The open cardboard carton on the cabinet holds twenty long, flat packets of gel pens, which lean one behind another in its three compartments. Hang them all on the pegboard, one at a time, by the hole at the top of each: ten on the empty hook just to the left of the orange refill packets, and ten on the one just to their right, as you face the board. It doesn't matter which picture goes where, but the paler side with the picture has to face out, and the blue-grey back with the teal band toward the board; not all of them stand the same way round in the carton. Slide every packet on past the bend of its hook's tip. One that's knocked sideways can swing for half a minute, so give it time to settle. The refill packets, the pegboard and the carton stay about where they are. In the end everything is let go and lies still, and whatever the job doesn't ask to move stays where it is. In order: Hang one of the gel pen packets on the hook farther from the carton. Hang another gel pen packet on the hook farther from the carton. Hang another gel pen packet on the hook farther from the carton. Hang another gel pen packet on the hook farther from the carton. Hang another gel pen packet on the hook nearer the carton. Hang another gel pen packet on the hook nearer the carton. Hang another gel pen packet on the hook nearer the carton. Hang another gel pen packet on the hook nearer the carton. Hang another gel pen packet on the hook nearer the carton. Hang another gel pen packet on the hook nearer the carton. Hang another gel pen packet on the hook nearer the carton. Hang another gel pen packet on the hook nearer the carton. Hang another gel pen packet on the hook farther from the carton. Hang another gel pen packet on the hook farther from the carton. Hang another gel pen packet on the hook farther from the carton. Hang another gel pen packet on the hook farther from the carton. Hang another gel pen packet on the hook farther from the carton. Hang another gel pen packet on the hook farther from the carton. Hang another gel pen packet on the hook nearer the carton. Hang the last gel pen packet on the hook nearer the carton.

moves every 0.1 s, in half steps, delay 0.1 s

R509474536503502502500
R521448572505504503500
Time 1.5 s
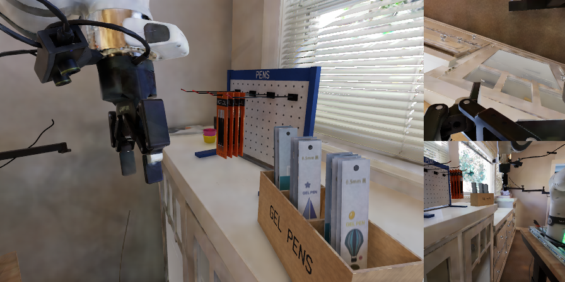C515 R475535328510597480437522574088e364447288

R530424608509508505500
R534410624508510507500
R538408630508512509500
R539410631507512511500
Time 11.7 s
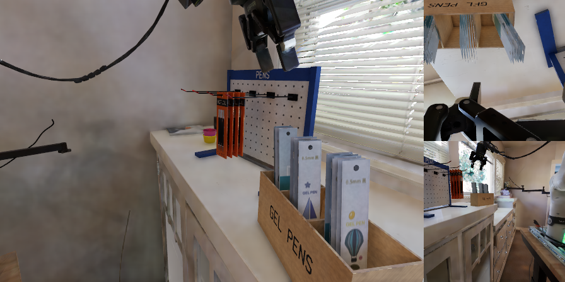C515 R528498346537593504488501599088e390439303

R492500463502496501500
R491500464
R489502471
R487502474
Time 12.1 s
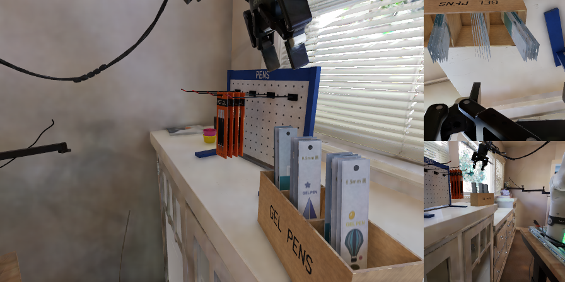C515 R529497341538593503488502599088e390439303

R486502476
R486502476
R486502476
R485504482
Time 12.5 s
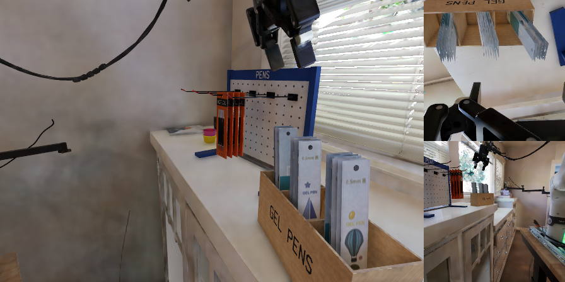C515 R530497338538593503488502599088e390439302

R483504490
R482504494
R481504496
R481504496
R481504496
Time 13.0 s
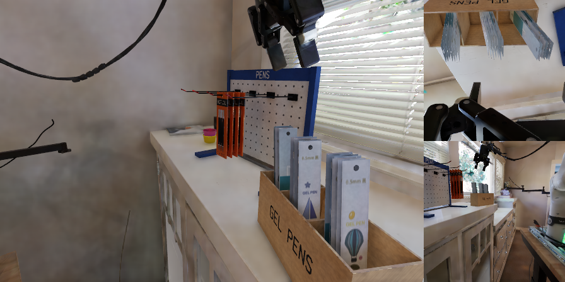C515 R530497337538593503488502599088e389439302

R482504499
R486504501
R490502506
R494502506
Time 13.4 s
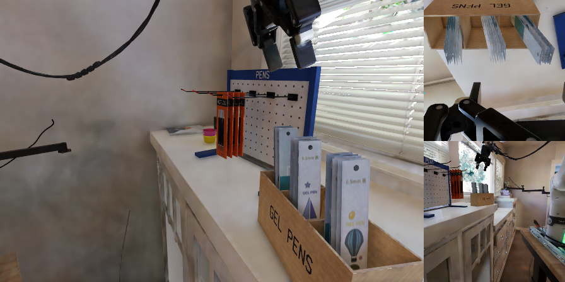C515 R528497336537593504486501599088e388439301

R500500507
R503500506
R504500505
R503500502
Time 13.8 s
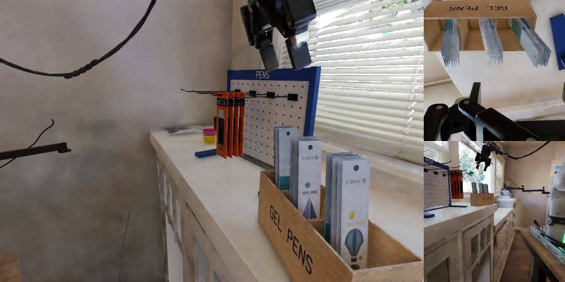C515 R527498337537593505486500599088e387439301

R504500500
R504500500
R504500500
R504500500
R504500500
R504500500
R504500500
R504500500
R504500500
R504500500
R504498500
R504498500
R504496500
R504498500
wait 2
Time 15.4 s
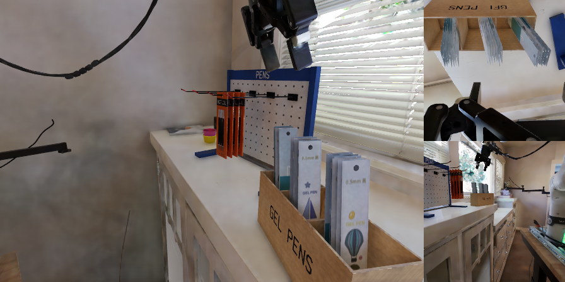C515 R528498337537593505486500599088e388439301

hold
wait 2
R503504490495486504482
R507510481492472507482
R509514473487458511484
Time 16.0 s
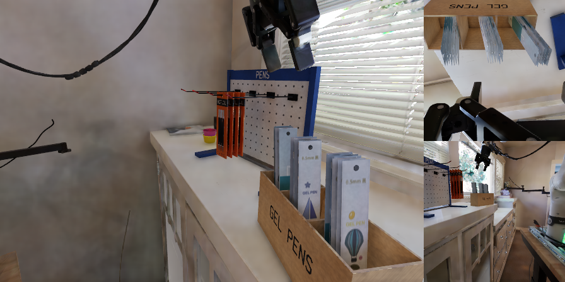C515 R528498336537593505482502598077e389439301

R509518468485450514494
R506518469481448517500
R507516472481446517500
R506516473481446517500
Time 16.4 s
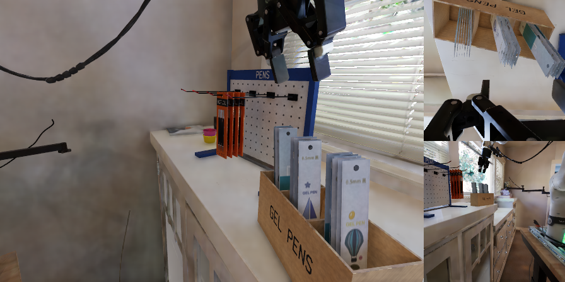C515 R530501331530595505459508591071e393439301

R506516473483444518500
R507516472483444518500
R508514470483444518500
R508514470483446518500
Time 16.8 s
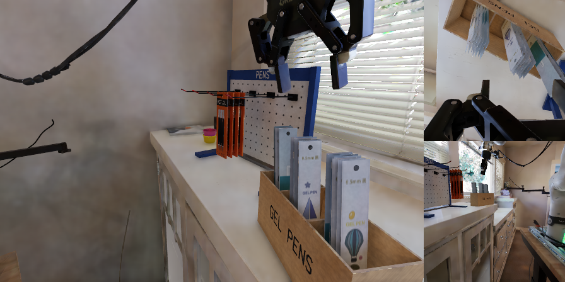C515 R532504326523597504435512575071e398439303

R509514473483446518500
R509514473483446518500
R510514471483446518500
R508514470484446516500
